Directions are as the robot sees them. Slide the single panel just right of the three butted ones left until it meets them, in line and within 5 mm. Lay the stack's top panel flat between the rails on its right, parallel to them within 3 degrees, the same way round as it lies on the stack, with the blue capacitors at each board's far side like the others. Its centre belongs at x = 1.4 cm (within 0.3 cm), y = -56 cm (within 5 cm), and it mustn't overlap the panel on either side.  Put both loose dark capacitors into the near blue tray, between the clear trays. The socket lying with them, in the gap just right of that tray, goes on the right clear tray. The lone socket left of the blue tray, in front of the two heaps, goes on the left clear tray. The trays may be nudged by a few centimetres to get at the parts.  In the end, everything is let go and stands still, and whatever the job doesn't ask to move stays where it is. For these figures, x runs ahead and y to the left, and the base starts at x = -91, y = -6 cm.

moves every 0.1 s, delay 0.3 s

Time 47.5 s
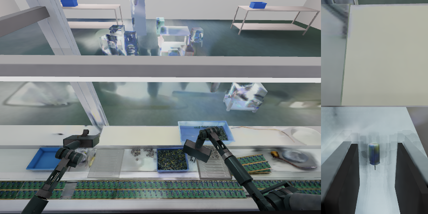C544 R553721351500600500588500452018e589637274 L392688376497566575600503501079e389646236 E500545

R500501500500500500482
R500500501
hold
hold
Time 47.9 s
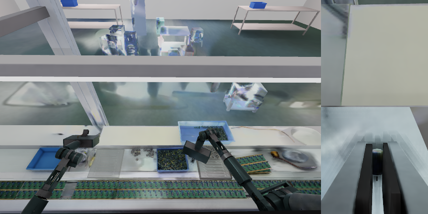C544 R553724351500600500588500452004e589637274 L392688376497566575600503501079e389646236 E500545

R500495500
R499489500
R500487500
R500488500
R500488500
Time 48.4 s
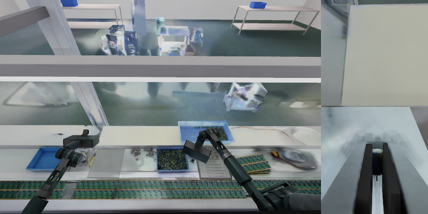C544 R553722351500600500588500452004e589637274 L392688376497566575600503501079e389646236 E500545

R500488500
R500488500
R500488500
R500488500
